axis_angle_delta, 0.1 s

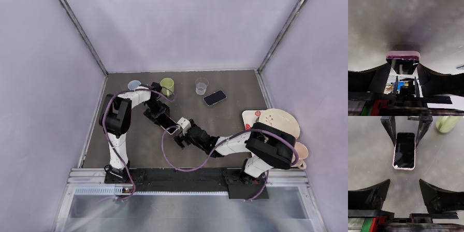R 220 8 51, 61 64 -48, 75 -65 9, 90. L 321 118 29, -7 -17 -98, 71 -70 7, 75. Camera -110 17 857, 48 4 -87, 1 -100 -4

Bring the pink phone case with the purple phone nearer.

right position: 0.3 1.4 0.4; rotation: 0.66 0.04 -0.75 3.4; gripper: 9.0
left position: 0.4 1.0 -1.6; rotation: 0.96 -0.29 -0.03 4.5; gripper: 6.0
